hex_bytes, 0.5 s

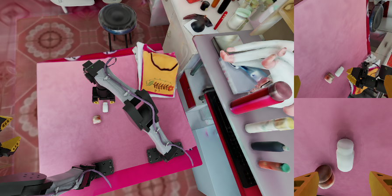R -152 711 213, -10 95 -29, 99 13 11, 55. L -449 572 49, 22 65 73, 11 -75 65, 93. Camera 776, 10 94 32, 99 -11 0

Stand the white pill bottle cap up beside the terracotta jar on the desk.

80B81E9507EB7DD8106A9800800800800800800000
